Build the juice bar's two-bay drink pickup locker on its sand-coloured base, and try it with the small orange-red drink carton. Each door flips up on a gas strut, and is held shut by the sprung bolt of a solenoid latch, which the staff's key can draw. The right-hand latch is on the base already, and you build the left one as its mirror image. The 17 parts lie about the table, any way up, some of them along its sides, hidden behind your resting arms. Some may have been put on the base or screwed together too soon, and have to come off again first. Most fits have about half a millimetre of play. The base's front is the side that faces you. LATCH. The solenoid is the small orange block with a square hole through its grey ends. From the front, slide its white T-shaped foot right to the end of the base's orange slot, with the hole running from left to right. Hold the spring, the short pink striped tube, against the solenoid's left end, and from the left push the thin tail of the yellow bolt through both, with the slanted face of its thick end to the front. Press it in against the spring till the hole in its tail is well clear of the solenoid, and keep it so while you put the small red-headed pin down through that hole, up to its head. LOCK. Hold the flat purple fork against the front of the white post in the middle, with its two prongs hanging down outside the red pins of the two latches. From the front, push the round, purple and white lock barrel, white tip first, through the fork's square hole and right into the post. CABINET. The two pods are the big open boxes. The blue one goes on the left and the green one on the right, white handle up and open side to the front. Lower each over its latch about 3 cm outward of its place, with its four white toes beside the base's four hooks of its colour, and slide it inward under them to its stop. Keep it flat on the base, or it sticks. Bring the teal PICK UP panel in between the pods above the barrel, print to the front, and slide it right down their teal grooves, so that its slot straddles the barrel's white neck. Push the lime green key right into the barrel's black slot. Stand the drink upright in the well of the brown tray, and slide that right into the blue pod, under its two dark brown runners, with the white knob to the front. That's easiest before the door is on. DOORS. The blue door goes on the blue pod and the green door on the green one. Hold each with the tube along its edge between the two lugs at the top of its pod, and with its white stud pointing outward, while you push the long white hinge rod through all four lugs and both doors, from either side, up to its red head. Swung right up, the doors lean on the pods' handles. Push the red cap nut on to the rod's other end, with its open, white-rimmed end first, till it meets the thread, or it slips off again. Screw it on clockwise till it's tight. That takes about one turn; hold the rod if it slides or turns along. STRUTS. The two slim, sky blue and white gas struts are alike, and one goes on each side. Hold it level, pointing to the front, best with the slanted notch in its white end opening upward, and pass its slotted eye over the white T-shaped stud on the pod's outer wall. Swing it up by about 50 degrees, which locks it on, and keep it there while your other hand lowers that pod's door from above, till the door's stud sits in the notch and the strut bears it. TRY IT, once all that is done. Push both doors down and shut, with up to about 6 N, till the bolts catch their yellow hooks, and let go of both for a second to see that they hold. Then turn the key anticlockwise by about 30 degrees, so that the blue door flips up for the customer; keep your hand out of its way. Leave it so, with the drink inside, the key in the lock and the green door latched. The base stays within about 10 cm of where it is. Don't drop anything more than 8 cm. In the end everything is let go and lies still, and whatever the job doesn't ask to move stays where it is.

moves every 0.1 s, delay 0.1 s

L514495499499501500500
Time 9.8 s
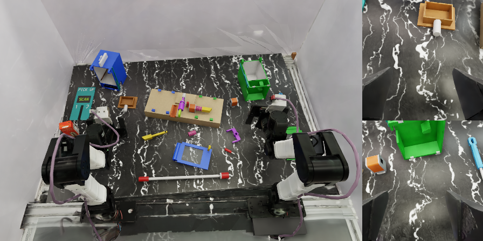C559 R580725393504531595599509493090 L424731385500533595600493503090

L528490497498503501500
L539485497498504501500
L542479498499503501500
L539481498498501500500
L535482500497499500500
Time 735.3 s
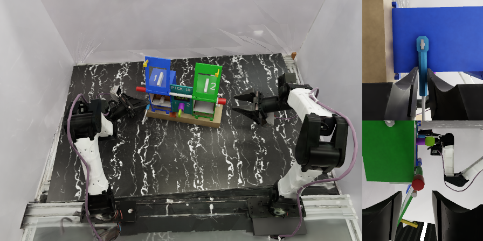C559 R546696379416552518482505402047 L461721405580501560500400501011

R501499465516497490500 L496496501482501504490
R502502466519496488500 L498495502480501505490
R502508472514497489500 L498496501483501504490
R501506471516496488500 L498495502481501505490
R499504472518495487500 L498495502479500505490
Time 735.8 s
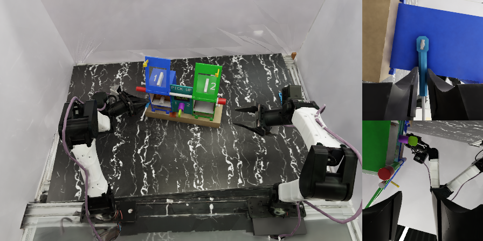C559 R546694366421555525487524404047 L461719405580514558504402518011

R495505471520495485494 L498494503476500506490
R491502473522495484494 L498493503474500507490
R487498482524495484495 L498493503473500507490
R485497490523495484500 L499493503473500508490
R483496500522496484500 L499493504473499508490
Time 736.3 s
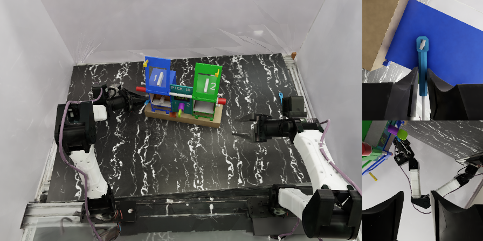C559 R542691353428559535501552415041 L461717406581533549508412546011

R482495507522498484500 L500494504474499509490
R480493513522499484500 L500494504474499510490
R479489518524501485500 L500494504475499510490
R478485524525502486500 L499495505476500509490
R477478528527503486500 L499496505476501507490
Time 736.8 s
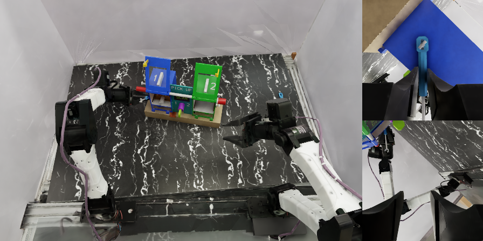C559 R532690350434562542521569430041 L462715407576554535515432572011

R476471532528503487500 L498497503483501505490
R475467534530503488500 L498498502490501503490
R474468535530502488500 L498500500497500502490
R475470533530502487500 L497500500
R474468533531501487500 L497500500
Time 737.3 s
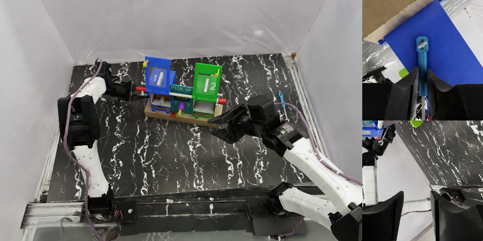C559 R521684354440560554536580451041 L462714408574562527517443581011

R473465532532501487500 L498500500
R472464532532500488500 L497500500
R472464531532500488500 L497500500
R472463531532500488500 L498500500
R472463530532500488500 L498500500
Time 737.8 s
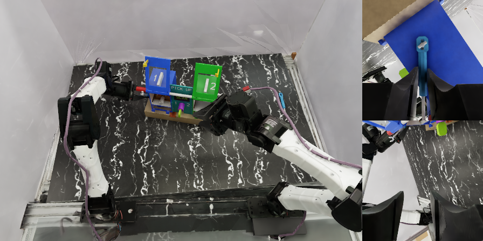C559 R511679359445553564550583475041 L462714408574562527518444581011

R472462531532500489500 L498500500
R473462531532500489500 L498500500
R475463533532500489500
R476463534532499489500
R479464538532499489500
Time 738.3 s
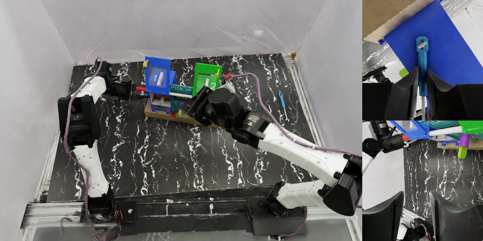C559 R499672366447540575565575506041 L462714408574562527518444581011

R481465541531499489500
R483466544531499490500
R485466547531498490500
R490468549530498491500
R494469552529499492500
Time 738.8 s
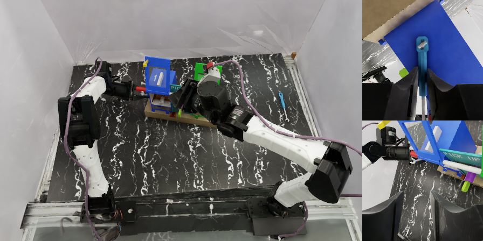C559 R493670376447528580574561528041 L462714408574562527518444581011

R497470550527498493500
R496471545526497494500
R496472533521498497500
R496472529519498498500
R496472526517498499500
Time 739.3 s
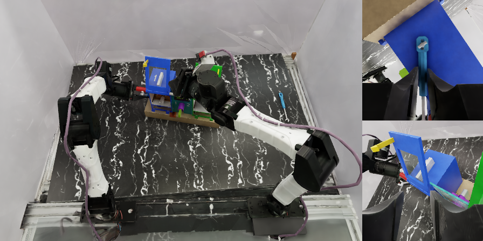C559 R492669391446518583580544542041 L462714408574562527518444581011

R497472527517499500500
R499476524514500501500
R499478521513500501500
R498478518512500502500
R498477519512500502500
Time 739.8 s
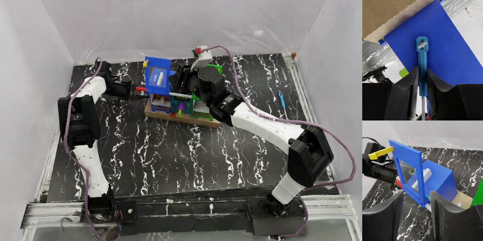C559 R492667396444513582580535549041 L462714408574562527518444581011

R499478520512500502500
R499478520512500502500
R500479519511501502500
R500478515510501503500
R499478512509501503500
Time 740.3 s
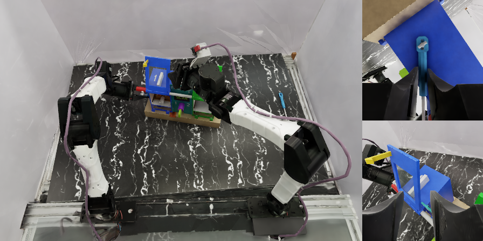C559 R491667400443510582580531552041 L462714408574562527518444581011

R500478511508502504500
R500479511508502504500
R500480511507502504500
R501483510506502504500
R501487507505502503500
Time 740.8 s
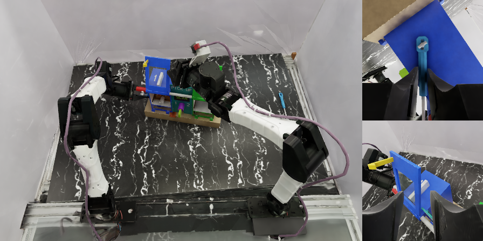C559 R491664401443506582579530553041 L462714408574562527518444581011

R501492503503501502500
R500497501
hold
hold
R500503500
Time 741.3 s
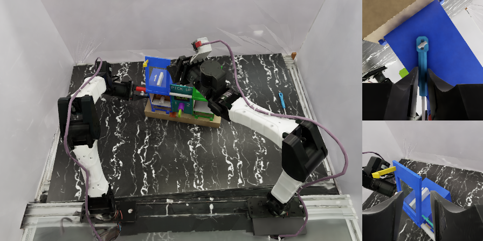C559 R491661403443501582579530554041 L462714408574562527518444581011

R500502500
R500502500
R501502500
hold
R500502499
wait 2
R492504504
R484506509
R477508513499498498500
R475511512499497497500
R482510502500491494500
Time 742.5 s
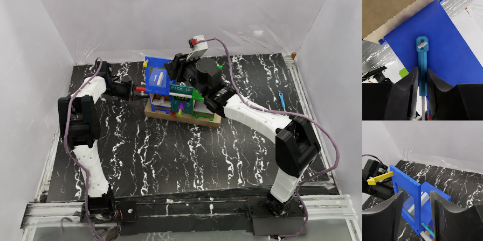C559 R487663408444502583579530553041 L462714408574562527518444581011

R487509490501485492500
R490508481502480490489
R489506476503477490489
R492504476506476490492
R494500474508476490500
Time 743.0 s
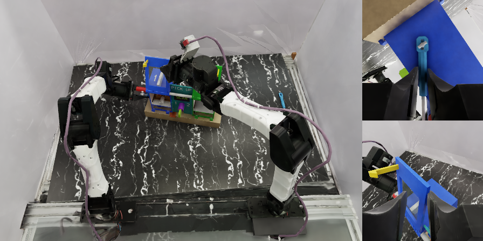C559 R483666406433505574573523565031 L462714408574562527518444581011

R494495471510475492500
R494492469512475493500
R495489468514476494500
R496488468516477495500
R497488468518477496500
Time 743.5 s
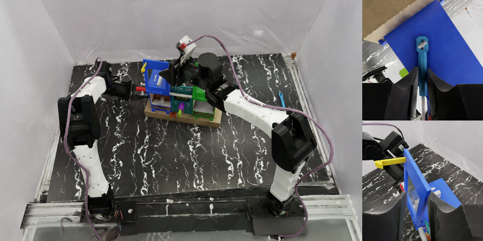C559 R481666401417505556556509582031 L462714408574562527518444581011

R497488468519478497500
R497489469520478496500
R497490469520479496500
R497493467521480495500
R497498466522482495500
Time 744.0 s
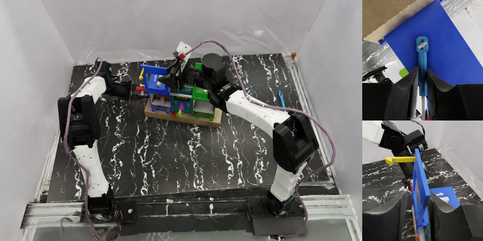C559 R479665394407502536536490593031 L462714408574562527518444581011

R498503466523485494500
R498506467525487494500
R497508469526491495500
R496509470526493496500
R495508471524494496500
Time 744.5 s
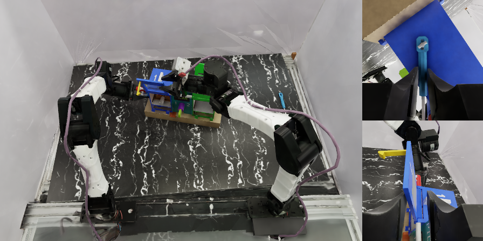C559 R479670387403503524522463590031 L462714408574562527518444581011

R496505474523496497500
R498501478521497498500
R499500481519498499500
R500499483517499499500
R500498484515499500500
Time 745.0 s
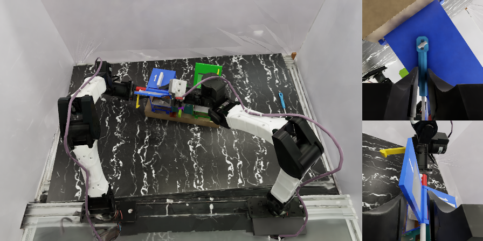C559 R477675381402502521516444581031 L462714408574562527518444581011

R501498485513499500500
R501497485512499500500
R501497485511500500500
R501498485511500500500
R501498485511500500500
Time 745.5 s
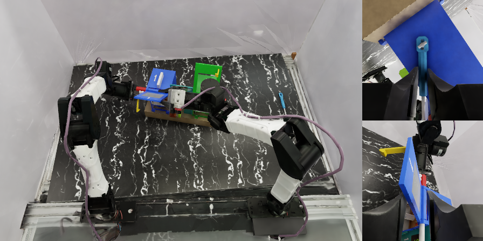C559 R476677379402502521514435574031 L462714408574562527518444581011

R501498485511499500500
R501497485510499500500
R501497485510499500500
R501497484510499500500
R501498484510499500500
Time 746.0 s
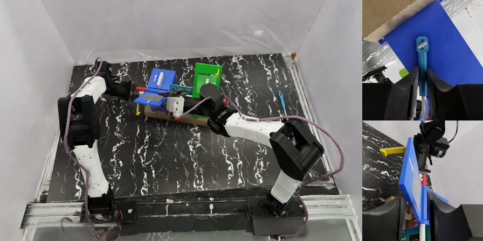C559 R476679378402502521513426567031 L462714408574562526518444581011

R501499484510499500500
R501500485510499500500
R501501485510499499500 L499500500501500500490
R500501485510499499500 L498500500
R500502485510499499500 L498500500502500499490
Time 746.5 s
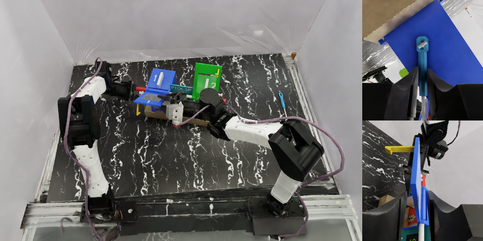C559 R476680376402502521511420558031 L462714408574562526518444581011

R501503485509499499500
R501504486509498499500
R501504486509499499500 L498501500503500500490
R500504486509498500500 L498501500504500500490
R500507486509498499500 L498501500504500500490
